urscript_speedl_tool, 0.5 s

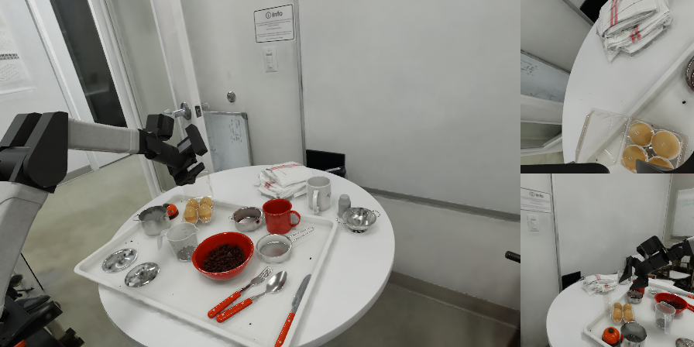R -279 374 837, 36 61 70, 36 60 -71, 67. Camera 560, -5 43 90, 99 12 0

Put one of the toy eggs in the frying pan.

speedl(in_tool([-0.052, 0.022, -0.010, -0.17, -0.09, -0.60]), a=5)
rq_move(60)
